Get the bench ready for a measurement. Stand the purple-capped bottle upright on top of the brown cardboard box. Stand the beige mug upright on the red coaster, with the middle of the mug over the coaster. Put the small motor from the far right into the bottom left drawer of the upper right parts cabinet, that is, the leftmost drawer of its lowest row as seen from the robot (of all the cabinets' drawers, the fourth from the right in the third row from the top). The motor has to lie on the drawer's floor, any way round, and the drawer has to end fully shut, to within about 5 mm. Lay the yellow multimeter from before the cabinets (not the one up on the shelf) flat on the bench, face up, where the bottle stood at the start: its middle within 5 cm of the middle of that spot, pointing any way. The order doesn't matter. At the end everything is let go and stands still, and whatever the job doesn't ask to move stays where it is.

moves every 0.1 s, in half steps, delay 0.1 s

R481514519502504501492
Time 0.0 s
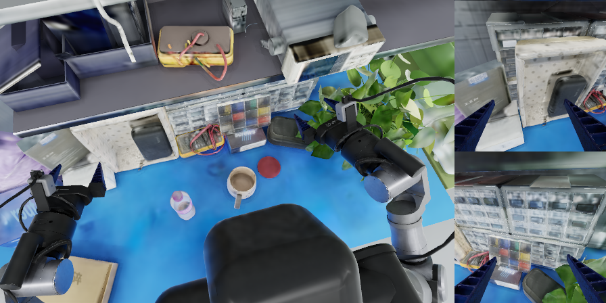C567 R556677356453526585588501548102e603690244 L401679316500527596600497501104e410685191

R463528537502510501492
R449536543501510503486
R449534543503508503490
R450536545503508503485
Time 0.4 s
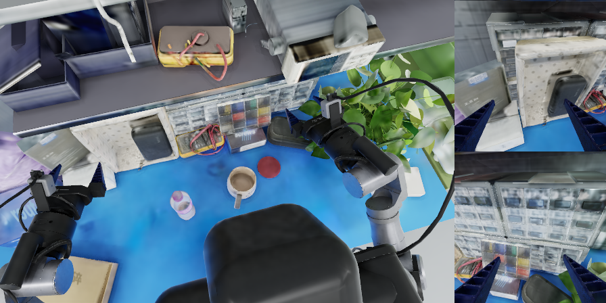C567 R547683365460523589591500541086e593696249 L401679316500527596600497501104e410685191

R450536545501510503490
R451536543501510503486
R451534543504510501490
R450536545504510501486
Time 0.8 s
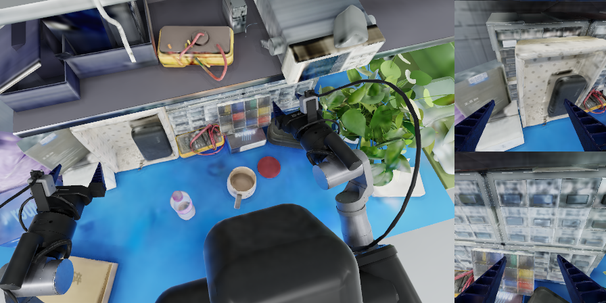C567 R540689373466521592594500535071e582700253 L401679316500527596600497501104e410685191

R451536543501508503490e455506524
R469524526499504502494e492498520
R474520521501504498490
R475520526503506499491
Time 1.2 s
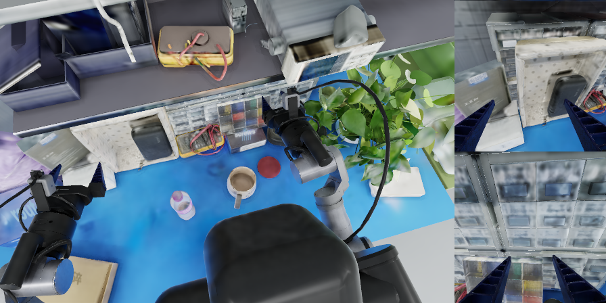C567 R533694380471520594596499530058e574702256 L401679316500527596600497501104e410685191

R469522524501506503494e480498517
R480516517e503496518
R483512514501502498492
R485510514501502498493
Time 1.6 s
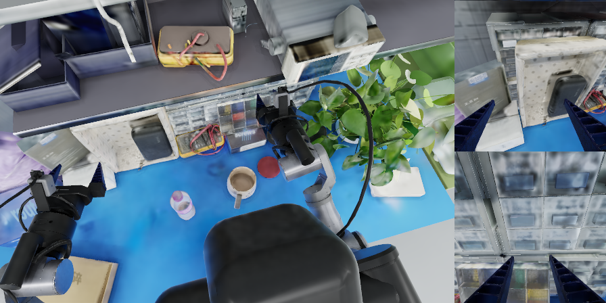C567 R529698384474519595597500526049e571702259 L401679316500527596600497501104e410685191

R484510512502502501495
R488508511e510494514
R489510509e520492517
R491506510501502498500
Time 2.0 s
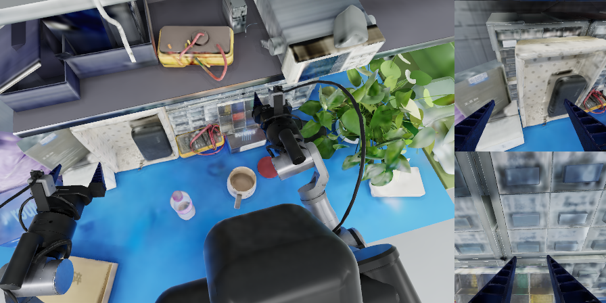C567 R526699386476518595597500525046e570701261 L401679316500527596600497501104e410685191

R489508509
R492506506e508494513
R497504503e515494511
hold
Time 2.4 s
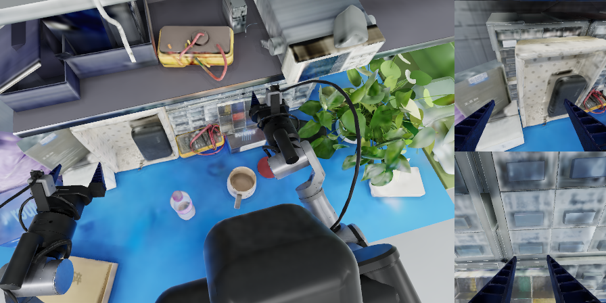C567 R525700387476518596597501524046e570701262 L401679316500527596600497501104e410685191

hold
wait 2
R499500504
R500500508
R499500510
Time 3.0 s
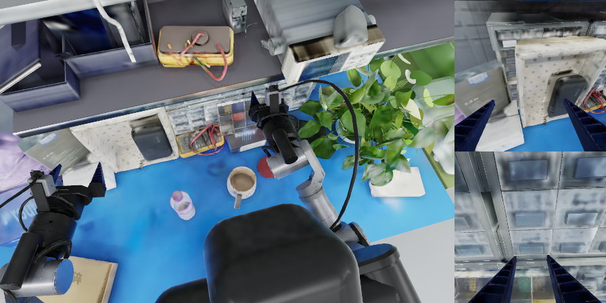C567 R525700388476518595597500524046e571700264 L401679316500527596600497501104e410685191

R498500512
R499498510e517490518
R500498506e522490517
R499500504
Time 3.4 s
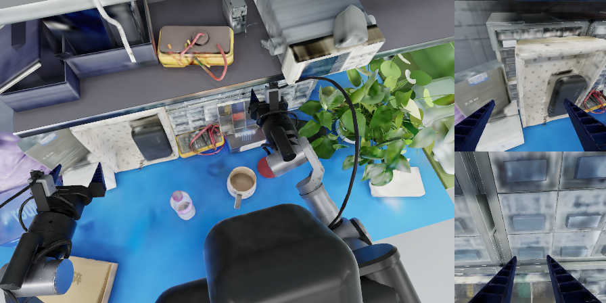C567 R525700389476518596597501524046e572699266 L401679316500527596600497501104e410685191

R498502506
R500500506
R498498506
R499498504
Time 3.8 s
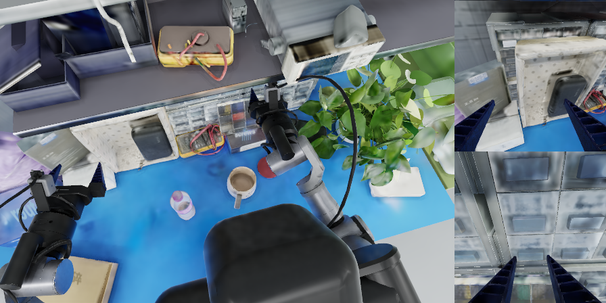C567 R525700390476518596597500524046e573698267 L401679316500527596600497501104e410685191

R500500500
hold
R501500498
R501498496
hold
R501500498500500500477
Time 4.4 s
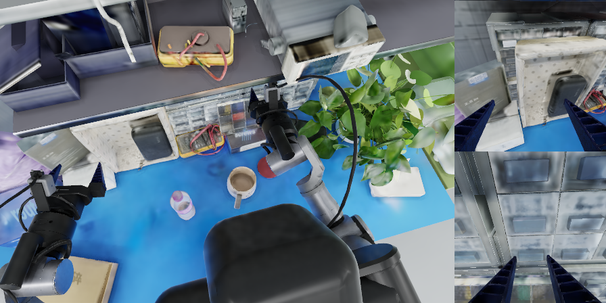C567 R525700390476518596597500524041e573698267 L401679316500527596600497501104e410685191

R501502498500500500477
R501502498500500500486
R503502499500500500488
R502502501500500500488
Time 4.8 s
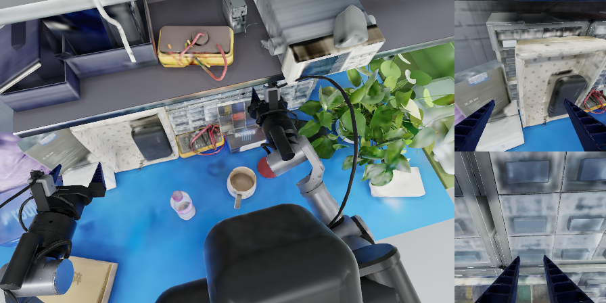C567 R525700389476517596597500524036e574699264 L401679316500527596600497501104e410685191

R502502501500500500488
R508502473
R515502446
R517502434
R517502434
R517502440
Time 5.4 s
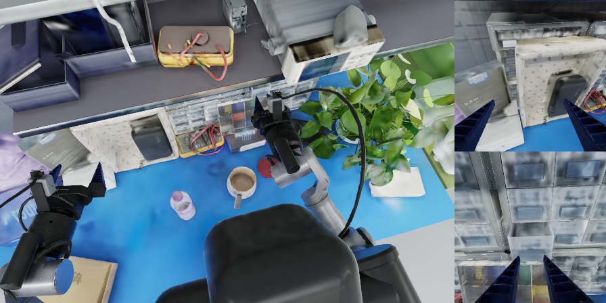C567 R528700377476517596597500524036e578701256 L401679316500527596600497501104e410685191

R514502448e529500461
R511502459e528498471
R507502477
R506502481
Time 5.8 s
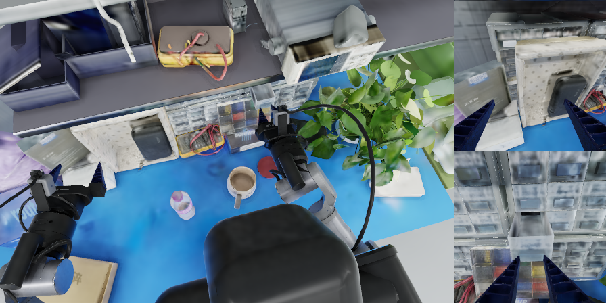C567 R529700370476517596597501524036e581701250 L401679316500527596600497501104e410685191

R507502479
R507502479
R505502483
R505502485
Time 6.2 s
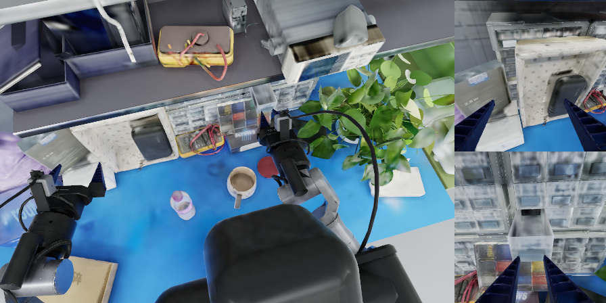C567 R530700366476517596597501524036e583701246 L401679316500527596600497501104e410685191

R506502487e514496494
R506502487e514496496
R504502487
R505502491
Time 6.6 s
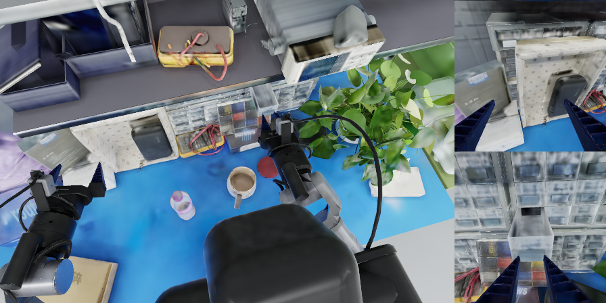C567 R531700364476517595597501524036e585701245 L401679316500527596600497501104e410685191

R503502497
hold
hold
R503500499498502499514
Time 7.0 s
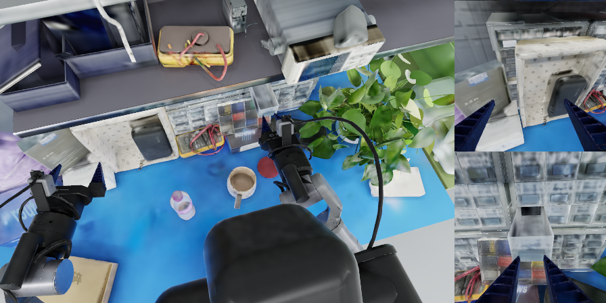C567 R531700363476517595597501524035e585701243 L401679316500527596600497501104e410685191

R503500499498502499514
R514502475499502502508
R524500451501504504500
R543514455495514511500
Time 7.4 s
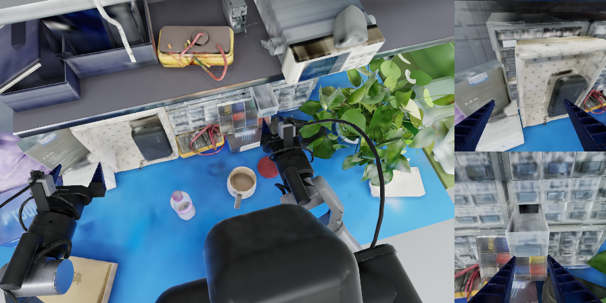C567 R534701358478518596598501522047e584701239 L401679316500527596600497501104e410685191

R555522471492524518500
R564528482492528520500
R563530486489530522500e482500469
R564528489489530522500e493500483
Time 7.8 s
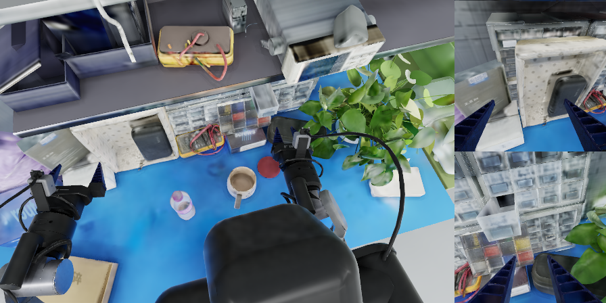C567 R549708354496524597598518500047e579701228 L401679316500527596600497501104e410685191

R561526488492528520500
R563528486492530520495
R565532487489530522495e496500492
R567534487489530522500e511498504
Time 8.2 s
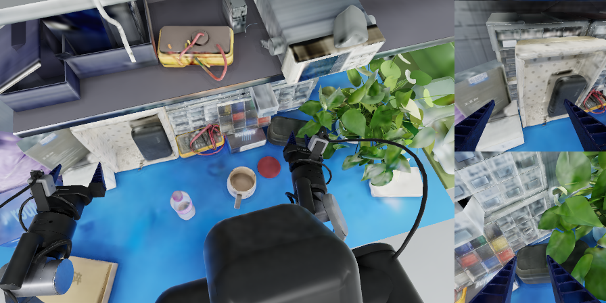C567 R560713351510530595593531480043e577701225 L401679316500527596600497501104e410685191

R564530489490528520500
R562530488490528520500
R562530488489530522500
R562530488491530522500e519498519
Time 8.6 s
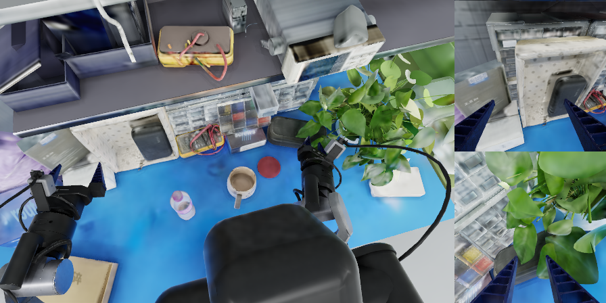C567 R576721348527541587579543456043e578701226 L401679316500527596600497501104e410685191

R562530490491530522500e535496523
R562530490490528520495
R559528491490528520495
R560530489490530520500e523496526
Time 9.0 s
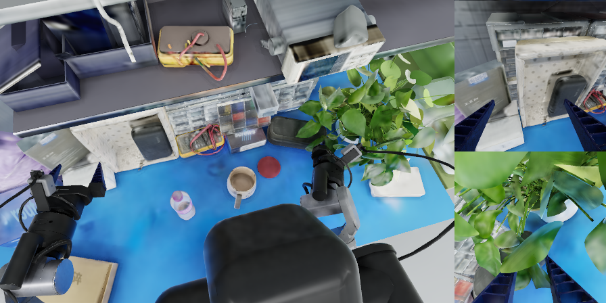C567 R587727346536551578564548440039e581701229 L401679316500527596600497501104e410685191

R560530489491530522500e535494530
R564528491492528520500
R564528491492528520500
R564528491490528520500
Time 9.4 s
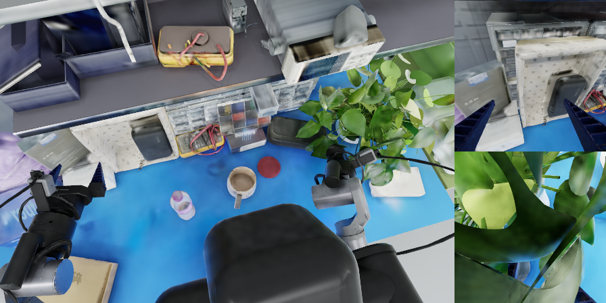C567 R602734343543563564538551423039e585700235 L401679316500527596600497501104e410685191

R563528493490528520500e528492532
R564526497492526518500e534488532
R565524499493522515500
R565524501494518513495
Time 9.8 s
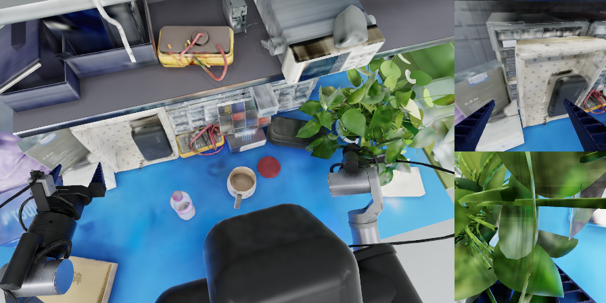C567 R613739342545571554520550416039e589699240 L401679316500527596600497501104e410685191

R566524504494518513495
R567522508495516511500
R561520513497512510500
R537512509498506506500
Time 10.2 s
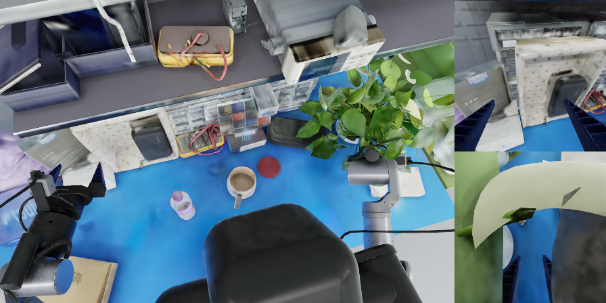C567 R627744343545577546507548413034e593697245 L401679316500527596600497501104e410685191

R531510508499504504500
R530508511499502504500
R532508510499504504500
R522506509
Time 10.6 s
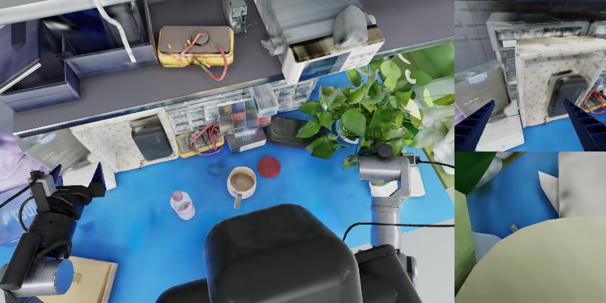C567 R635747344544578543503547412034e595695249 L401679316500527596600497501104e410685191

R517504507
R514504509499502502500
R510502509
R508502509
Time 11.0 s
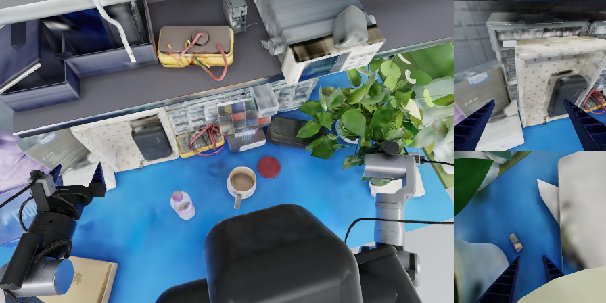C567 R638748345545579542502547412034e597694250 L401679316500527596600497501104e410685191

R508502507501500503500
R510502507
R508500507
R501500504
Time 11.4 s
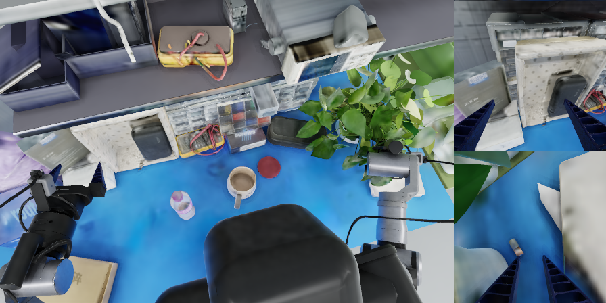C567 R640748345544579542501547412034e597694251 L401679316500527596600497501104e410685191

R496498505
R496498505
R496498505
R494498505
R497498503
hold
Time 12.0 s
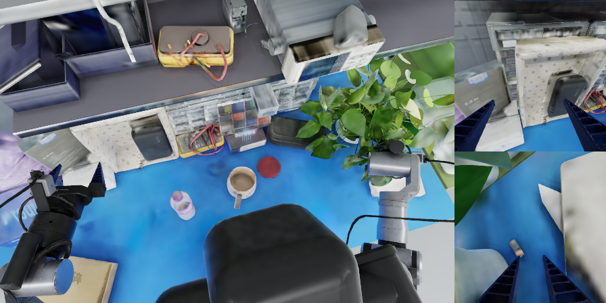C567 R640748346544579543503547412034e598693251 L401679316500527596600497501104e410685191

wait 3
R500500506498488493500
R502502513497474484500
R505508512496468480500
R504512508496468478500
R504510508496470478500
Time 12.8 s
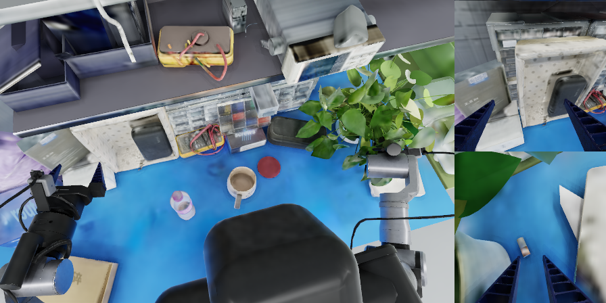C567 R640748350544574551526544414034e600692250 L401679316500527596600497501104e410685191

R506510508494470479500
R507508511494468479500
R505510510496468480500
R506510508496470478500
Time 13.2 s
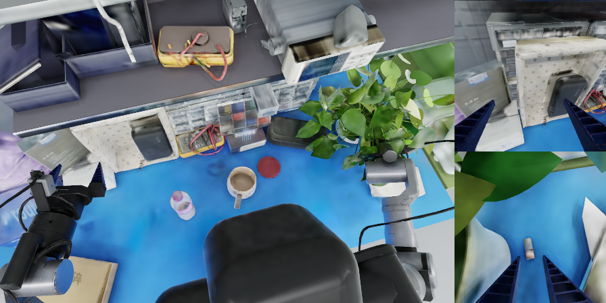C567 R640749353542569560552536423034e604690247 L401679316500527596600497501104e410685191

R506510506496470478500
R506510508496470480500
R505510506495472482500
R506508502498482487500
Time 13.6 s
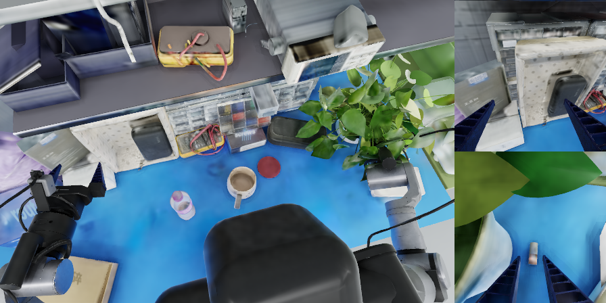C567 R640749356537564567572526436034e607687246 L401679316500527596600497501104e410685191

R506510502498482487500
R505510506497476484500
R505508504495482488500
R506506495497494495500
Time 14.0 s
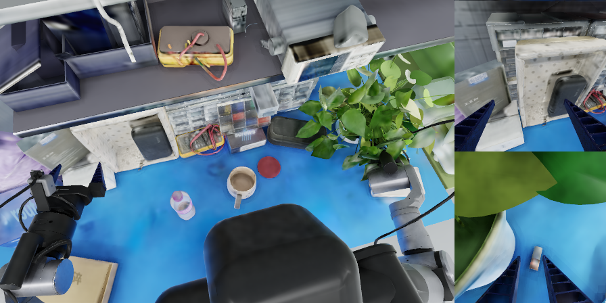C567 R641750358533561572583518446034e610684246 L401679316500527596600497501104e410685191

R504504495
R503504497
R503504497
R503504497
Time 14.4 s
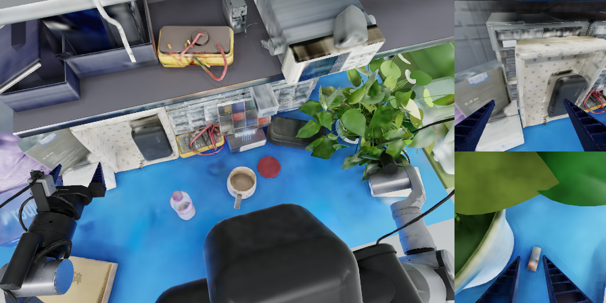C567 R641750357533561572583517447034e610684246 L401679316500527596600497501104e410685191

hold
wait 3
R499506497
R499512497
R499510497
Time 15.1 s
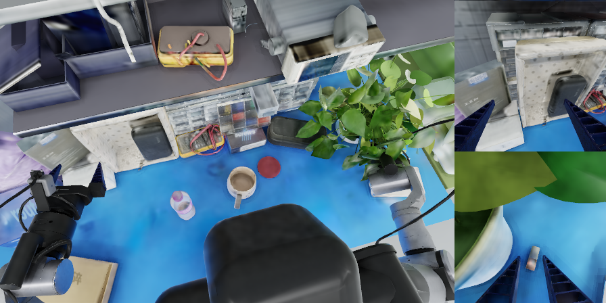C567 R641752357534562571583517446034e610684246 L401679316500527596600497501104e410685191

R499508502
R499508504
R499508504
R499506504
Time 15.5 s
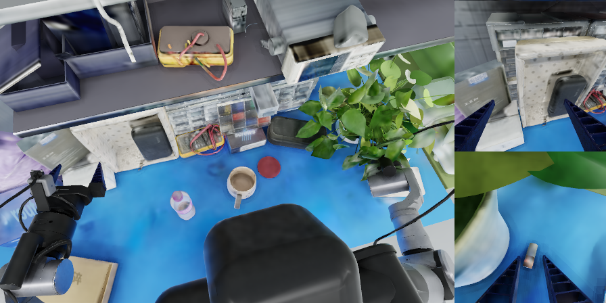C567 R641754357534562571582517446034e609685246 L401679316500527596600497501104e410685191

R499504504
R497506503
R497506503
R497506503
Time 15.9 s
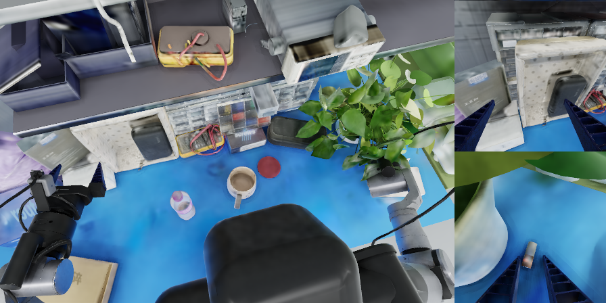C567 R641755357534561572583517446034e609685247 L401679316500527596600497501104e410685191

R500500500
R500500500
hold
hold
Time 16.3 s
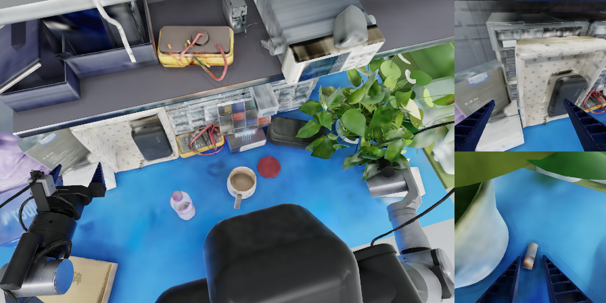C567 R641755357534561572583517446034e609685247 L401679316500527596600497501104e410685191

R500502500500500500466
R500504500500500500466
R500504500500500500480
R501504498500500500488
